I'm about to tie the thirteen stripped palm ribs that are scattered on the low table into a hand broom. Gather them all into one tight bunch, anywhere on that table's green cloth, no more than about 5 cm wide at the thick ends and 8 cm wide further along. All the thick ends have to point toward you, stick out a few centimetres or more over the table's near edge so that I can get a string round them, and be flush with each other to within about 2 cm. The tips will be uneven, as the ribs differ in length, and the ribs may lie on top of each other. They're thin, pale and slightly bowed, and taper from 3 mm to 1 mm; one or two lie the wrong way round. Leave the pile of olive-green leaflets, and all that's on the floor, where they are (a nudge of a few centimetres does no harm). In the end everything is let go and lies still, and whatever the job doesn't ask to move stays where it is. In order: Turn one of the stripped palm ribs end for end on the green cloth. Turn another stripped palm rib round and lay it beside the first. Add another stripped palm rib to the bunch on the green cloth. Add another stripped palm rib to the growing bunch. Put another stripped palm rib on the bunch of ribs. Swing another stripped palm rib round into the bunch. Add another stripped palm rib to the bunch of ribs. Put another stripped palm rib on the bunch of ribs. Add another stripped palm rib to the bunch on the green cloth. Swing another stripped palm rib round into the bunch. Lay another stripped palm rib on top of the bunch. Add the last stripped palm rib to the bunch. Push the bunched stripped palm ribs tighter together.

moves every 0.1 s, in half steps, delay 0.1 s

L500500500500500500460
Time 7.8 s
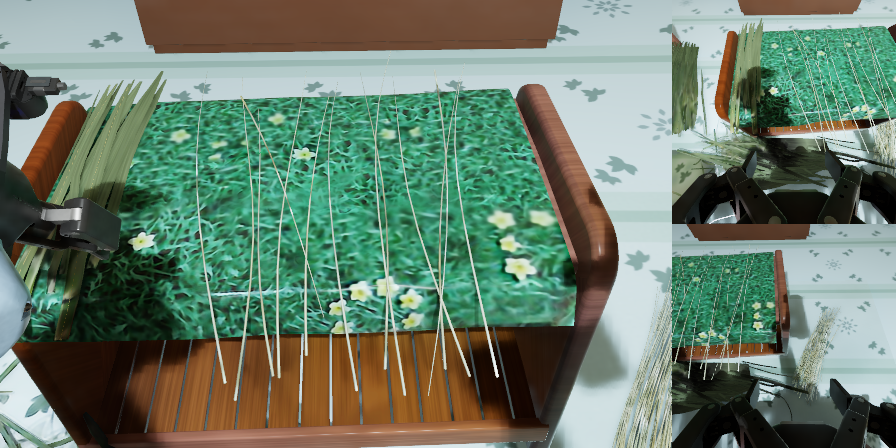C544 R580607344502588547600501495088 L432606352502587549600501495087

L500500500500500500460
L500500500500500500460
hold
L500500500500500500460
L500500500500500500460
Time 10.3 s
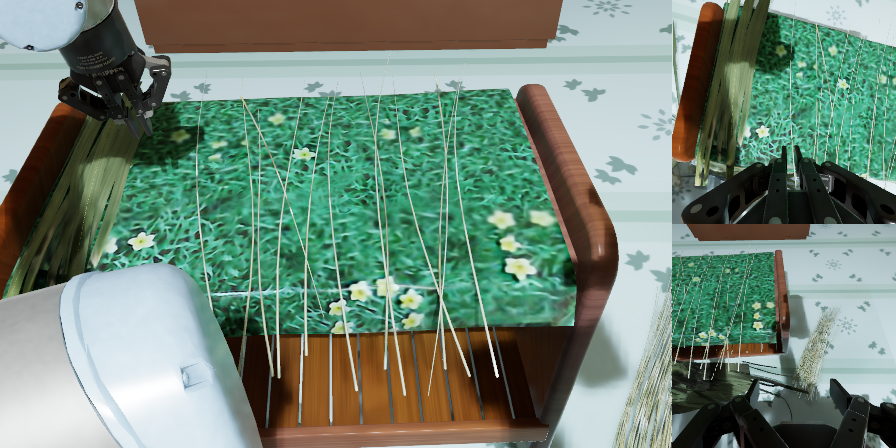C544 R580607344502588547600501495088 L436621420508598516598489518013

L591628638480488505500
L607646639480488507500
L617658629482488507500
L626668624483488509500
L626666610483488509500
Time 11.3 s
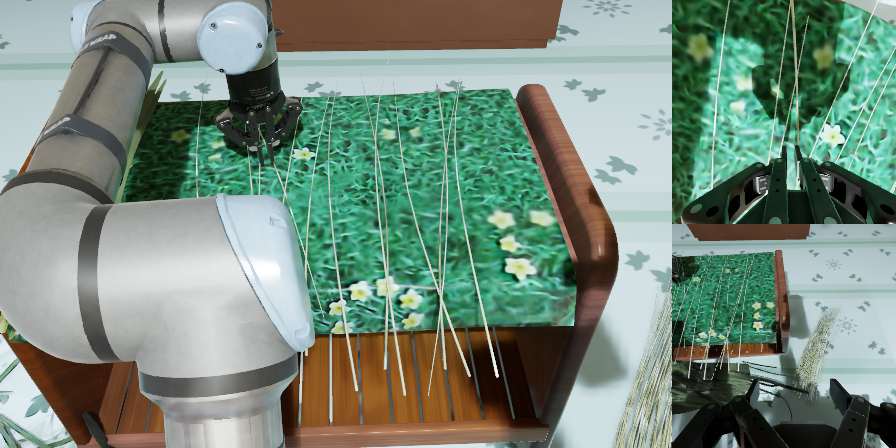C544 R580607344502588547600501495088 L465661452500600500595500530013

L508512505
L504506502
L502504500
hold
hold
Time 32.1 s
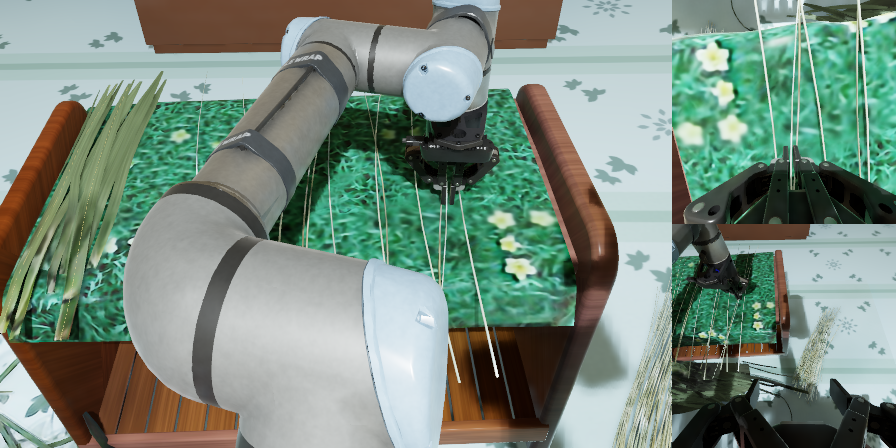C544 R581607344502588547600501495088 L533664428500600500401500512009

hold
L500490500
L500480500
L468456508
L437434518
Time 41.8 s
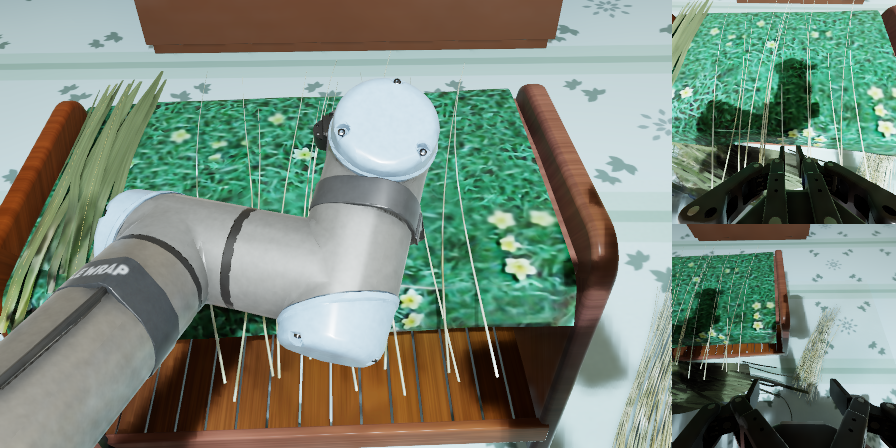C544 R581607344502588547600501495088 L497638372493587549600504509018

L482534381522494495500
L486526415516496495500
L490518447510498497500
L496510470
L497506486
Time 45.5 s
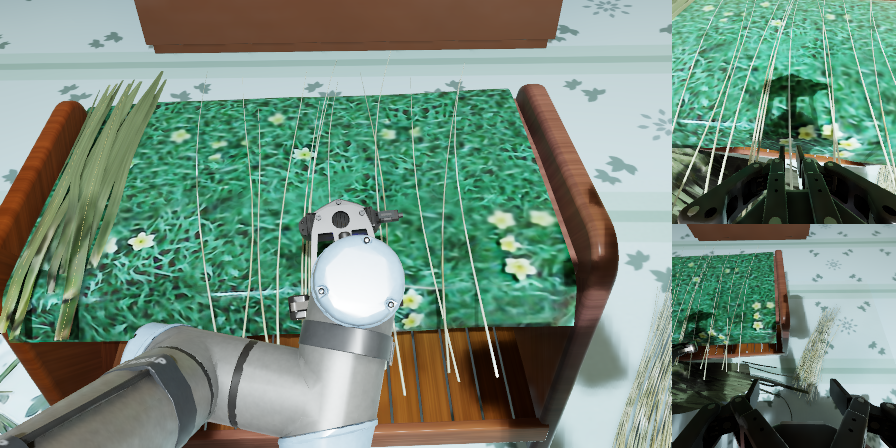C544 R581607344502588547600501495088 L494665381493582557599500511005

L483464517500500500495
L466450530
L449442543
L437436552
L449450543
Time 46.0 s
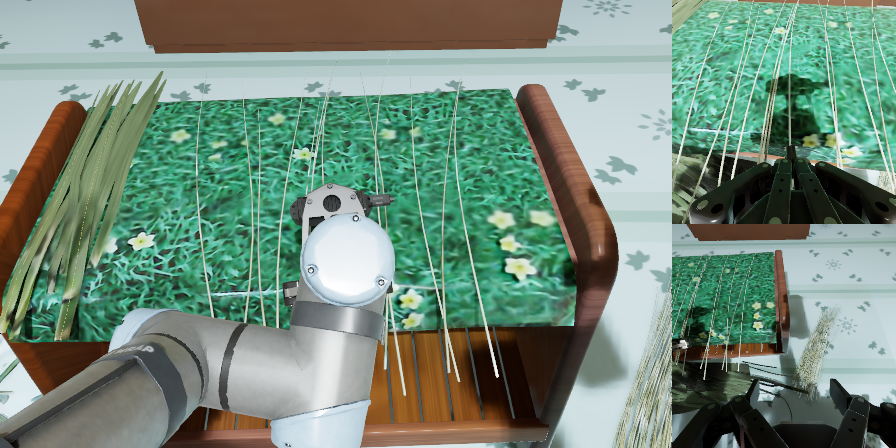C544 R581607344502588547600501495088 L489659386493582557599500512002

L464464530
L479478517
L489486509
L494492504
L498494502
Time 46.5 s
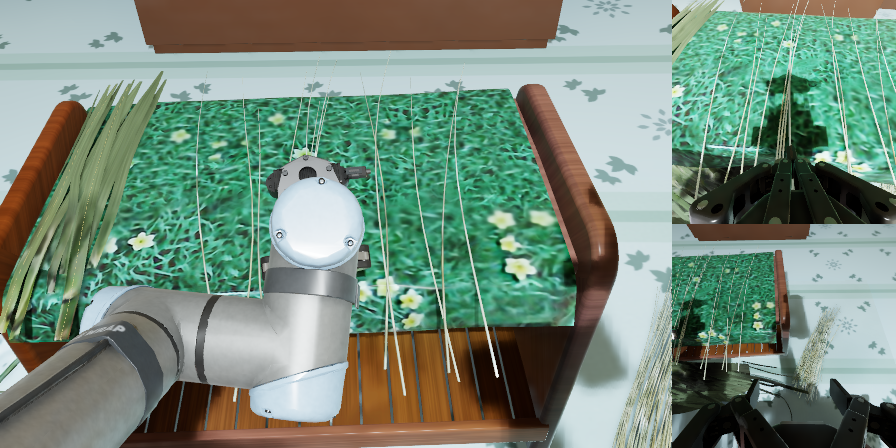C544 R581607344502588547600501495088 L485656388493582557599500512002

hold
hold
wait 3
L491514511500504500498
L468536530500514500498
L454548539500520500498
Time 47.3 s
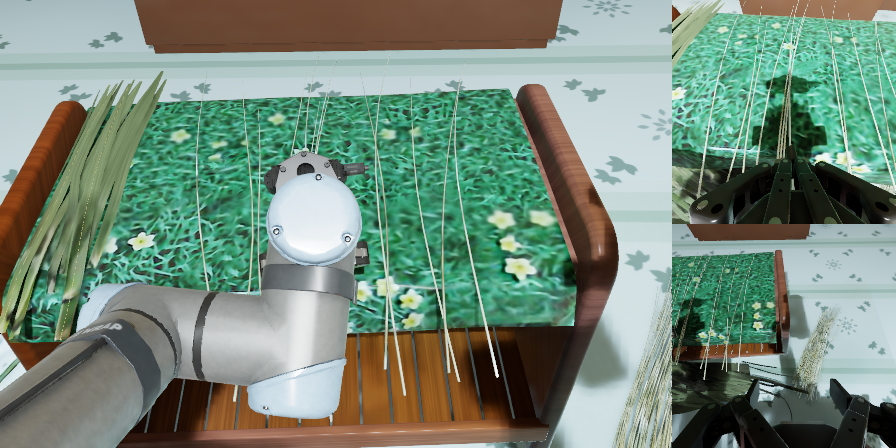C544 R581607344502588547600501495088 L485655389494582557599500510002

L458546535500516500498
L470534524500512500498
L481520513500506500498
L490512507
L494508502
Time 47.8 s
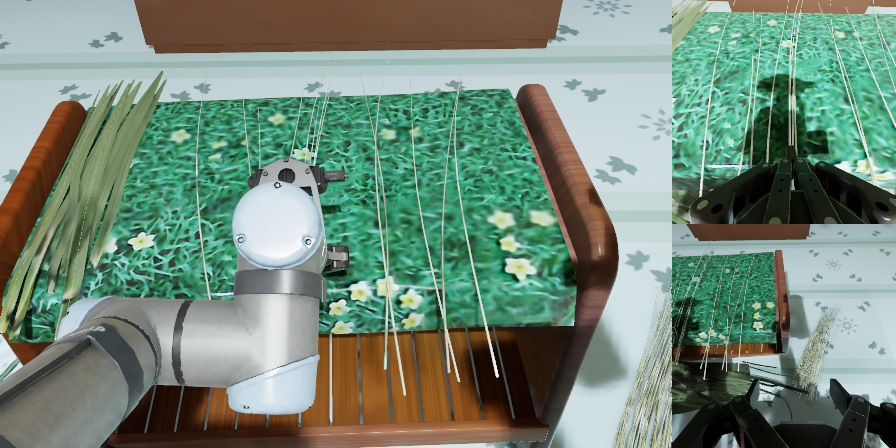C544 R581607344502588547600501495088 L480660394498582558600500504002

L496506500
L498504500
hold
hold
hold
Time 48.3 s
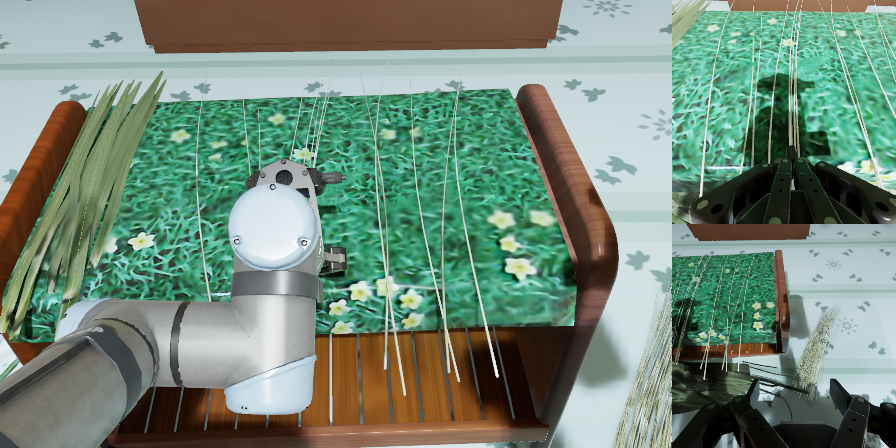C544 R580607344502588547600501495088 L479661394498582557600500503002

L500500500500500500514
L500500500500500500513
L494480468500500500513
L486460437500500500513
L480440405
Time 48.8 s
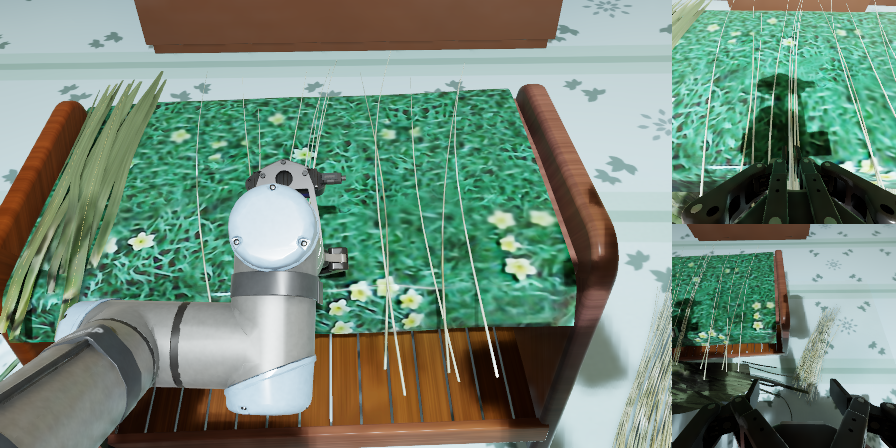C544 R581607344502588547600501495088 L479659391498582557600500503015

L474428385500498500500
L472422376
L471420372500496500500
L471420370
L471420368
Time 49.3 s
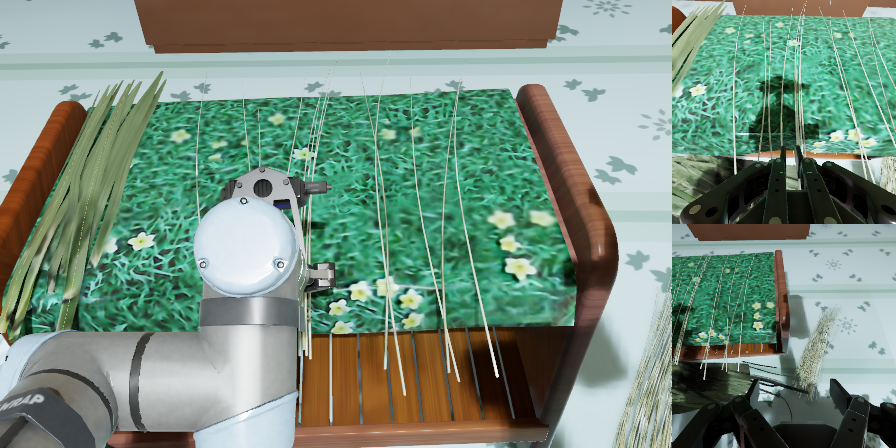C544 R581607344502588547600501495088 L475648373497582557600500505015

L477440399
L485460429
L491478458
L495488478
L497494490
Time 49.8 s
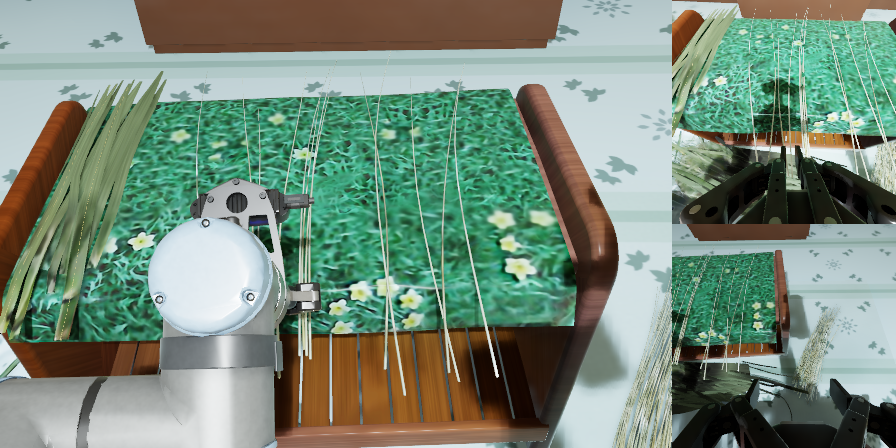C544 R581607344502588547600501495088 L472642363497582557600500505015

L500498496
L500498498
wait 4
L501510512
L501534538500498500500
L503568572
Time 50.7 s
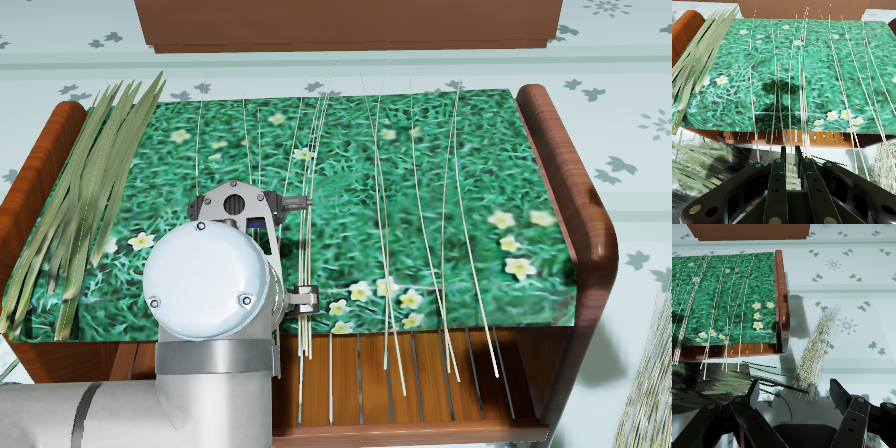C544 R581607344502588547600501495088 L472642363497582557600500505015

L505606600
L505634612500496500500
L507642608
L506624586
L504588556
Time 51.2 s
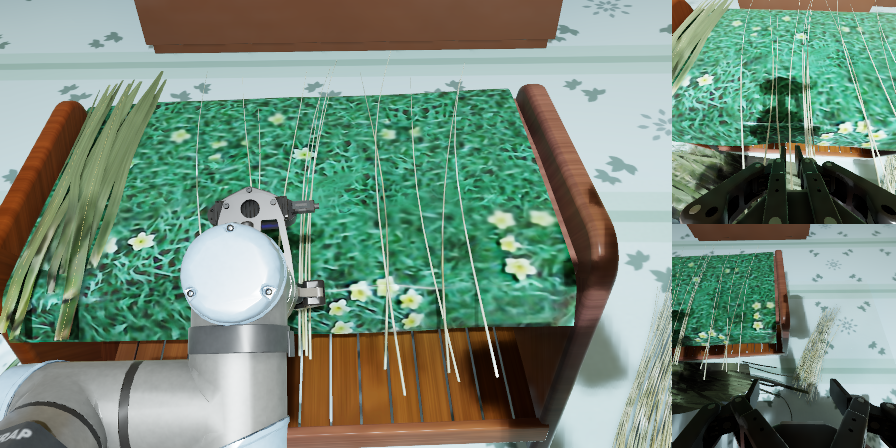C544 R581607344502588547600501495088 L473658377496582557600500507015

L504554532
L501530516
L503514508
L500506504
hold
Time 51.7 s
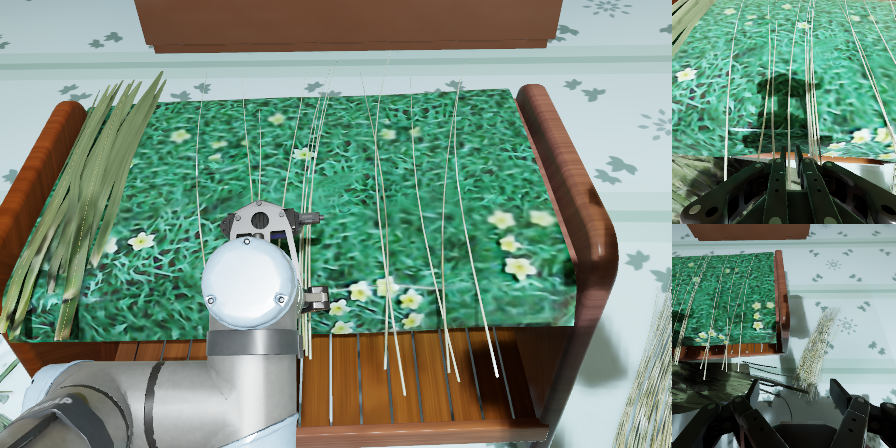C544 R580607344502588547600501495088 L473665381496582557600500507015

hold
hold
hold
hold
L500500500500500500485
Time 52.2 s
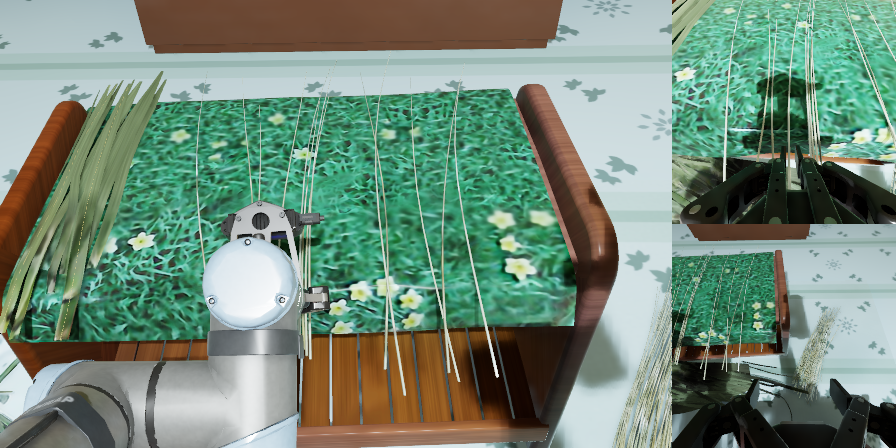C544 R581607344502588547600501495088 L473665382496582557600500507015

L500500500500500500485
L500490500500500500485
L500480500
L527454516
L552430535
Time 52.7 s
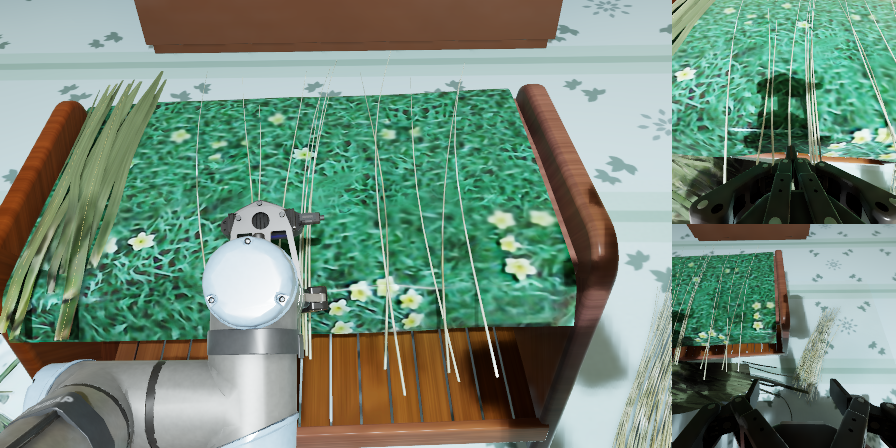C544 R581607344502588547600501495088 L474663382496582557600500507002

L550438533
L542454527
L525474516
L513486509
L506494504
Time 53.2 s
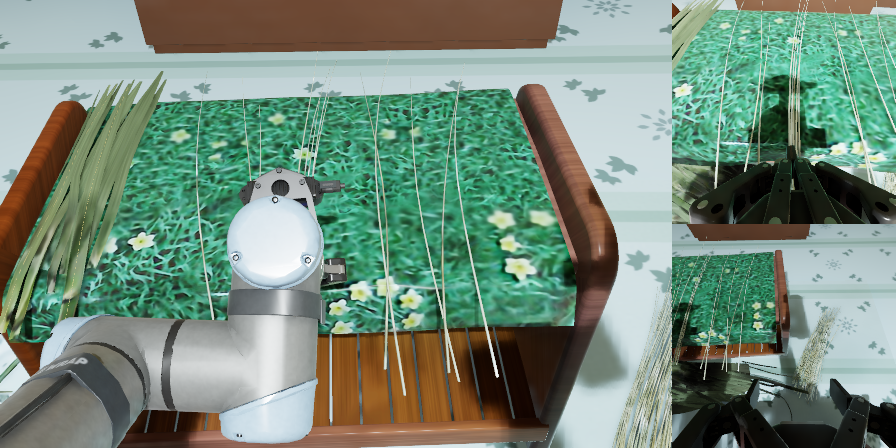C544 R581607344502588547600501495088 L479657386496582557600500507002

L502496502
hold
hold
hold
hold
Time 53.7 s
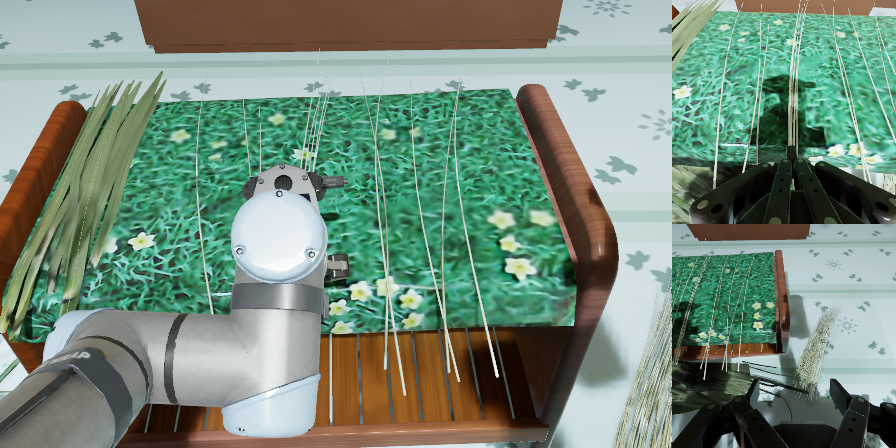C544 R581607344502588547600501495088 L480656386496582557600500507002

hold
L508510505
L523526517500504500498
L532534522
L529530520
L521520517
L513512509
L506506506
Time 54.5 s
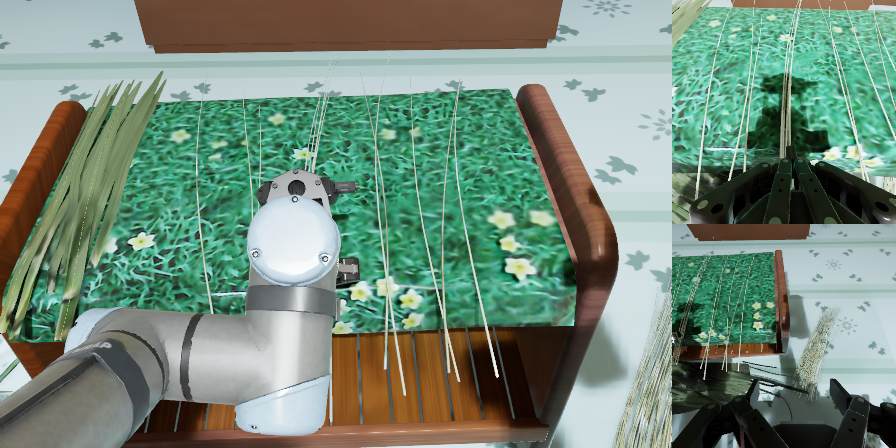C544 R581607344502588547600501495088 L483660388497582557600500506002

L504502504
hold
hold
hold
L500498500500500500514
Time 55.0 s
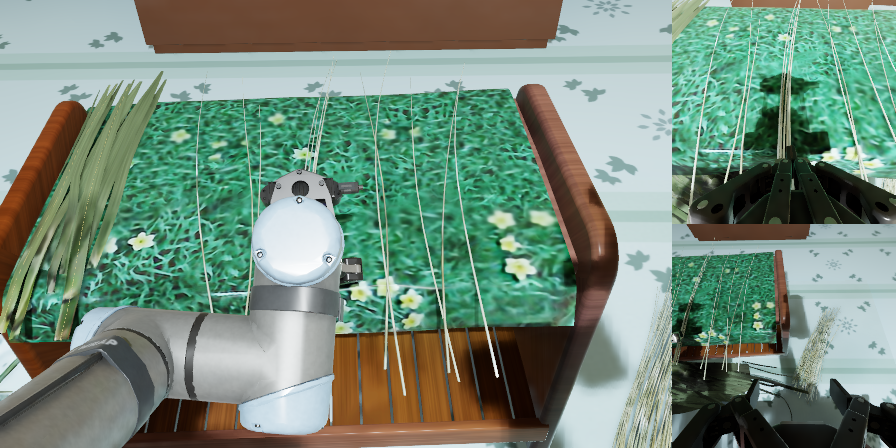C544 R581607344502588547600501495088 L484661389497582557600500506002

L500498500500500500514
L480474463500496500514
L461450428500490500514
L443428396500484500500
L431414372500480500500
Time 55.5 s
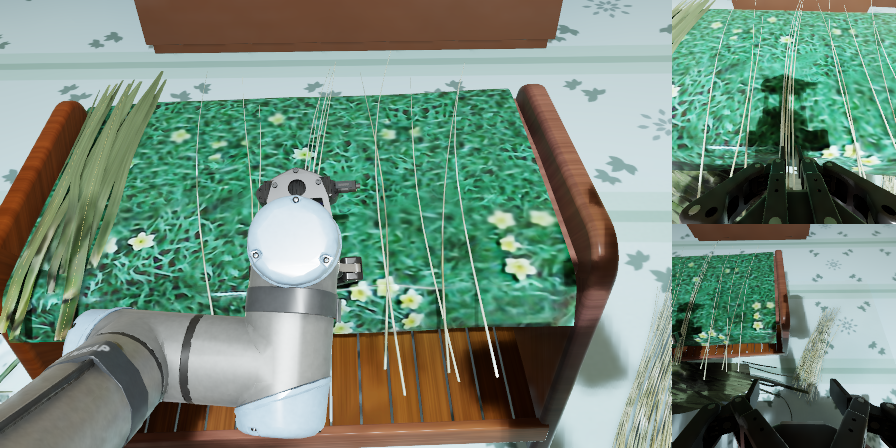C544 R581607344502588547600501495088 L481657384496582557600500508016

L425408361500478500500
L443430390500484500500
L440428388498484500500
L459452421498488500500
L470468444498492500500
